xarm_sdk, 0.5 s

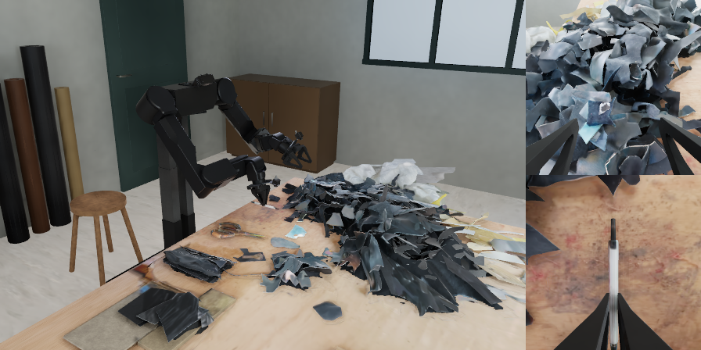R 361 39 43, 27 -1 -96, -3 -100 1, 8. L 446 241 181, 87 -1 -50, -1 -100 -1, 82. Camera 1361 -1484 835, -52 78 -34, 83 55 0
right.set_servo_cartesian([360.9, 39.5, 42.9, 179.7, -15.5, -1.7])
right.set_gripper_position(66)
left.set_servo_cartesian([445.7, 241.2, 181.2, -179.2, -60.3, -1.4])
left.set_gripper_position(697)

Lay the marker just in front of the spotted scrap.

right.set_servo_cartesian([397.3, 10.4, 44.5, 179.5, -14.9, 18.4])
right.set_gripper_position(0)
left.set_servo_cartesian([445.7, 241.4, 181.2, -179.2, -60.3, -1.3])
left.set_gripper_position(703)
